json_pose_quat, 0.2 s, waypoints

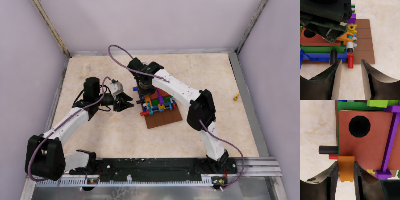R 337 27 142, 38 11 -92, 28 -96 0, 24. L 270 96 180, 22 -94 -25, -97 -24 6, 33. Camera -159 -17 945, 49 3 -87, 0 -100 -3
{"right": {"position": [0.337, 0.027, 0.142], "rotation": [0.029, -0.969, -0.136, -0.202], "gripper": 0.024}, "left": {"position": [0.270, 0.096, 0.180], "rotation": [0.395, 0.633, -0.473, 0.468], "gripper": 0.033}}

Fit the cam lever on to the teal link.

{"right": {"position": [0.339, 0.028, 0.131], "rotation": [0.027, -0.976, -0.132, -0.173], "gripper": 0.019}}
